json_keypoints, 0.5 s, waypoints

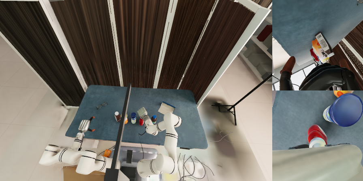R 450 -91 154, -1 0 -100, 88 47 0, 38, tips -3 100 117, -14 131 138, -22 88 97, -31 92 71, -55 89 70. L 340 373 167, 41 -71 -57, 88 15 46, 100, tips 28 65 139, 35 157 145, 43 80 90, 57 86 78, 70 89 63. Camera -99 -56 1264, 62 3 -78, 6 -100 0
{"right": {"points": [451.0, -91.7, 273.9, 424.8, -105.0, 154.0, 475.8, -77.6, 153.7], "thumb": [-2.7, 99.8, 116.7], "index": [-14.2, 131.2, 137.8], "middle": [-22.3, 88.1, 97.4], "ring": [-30.7, 91.9, 71.3], "little": [-54.6, 88.7, 70.4]}, "left": {"points": [290.4, 458.7, 235.5, 392.6, 382.1, 194.6, 287.3, 364.6, 139.9], "thumb": [28.1, 65.3, 139.3], "index": [35.5, 157.1, 144.8], "middle": [43.2, 80.2, 89.8], "ring": [57.4, 85.6, 78.3], "little": [69.5, 89.1, 62.7]}}

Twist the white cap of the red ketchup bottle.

{"right": {"points": [450.4, -92.3, 285.2, 440.5, -96.0, 165.3, 459.2, -88.8, 165.2], "thumb": [-2.7, 99.7, 116.8], "index": [-14.2, 131.1, 137.8]}, "left": {"points": [290.4, 458.7, 235.5, 392.6, 382.1, 194.7, 287.3, 364.6, 139.9], "index": [35.5, 157.2, 144.8]}}
